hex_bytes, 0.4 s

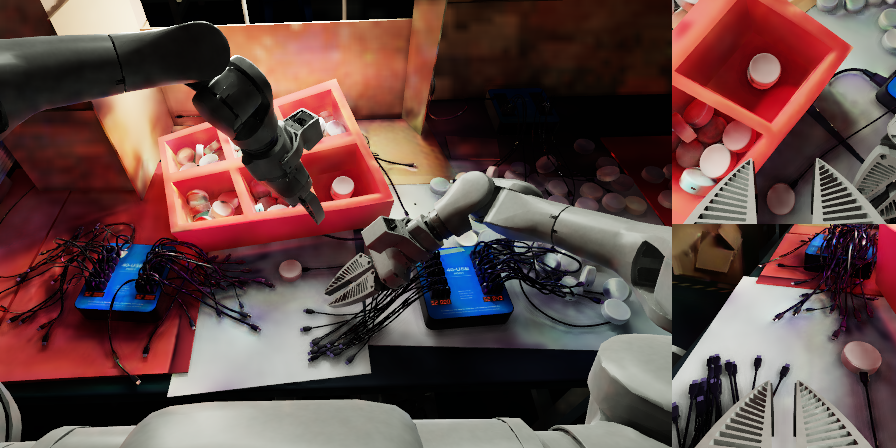R -19 759 461, -75 63 -19, -25 0 97, 21. L -70 634 581, 19 94 27, 76 3 -65, 56. Camera 801, -2 76 65, 100 2 0

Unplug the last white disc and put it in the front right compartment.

80997082D780838864D145F682B8A675C73B9A7851
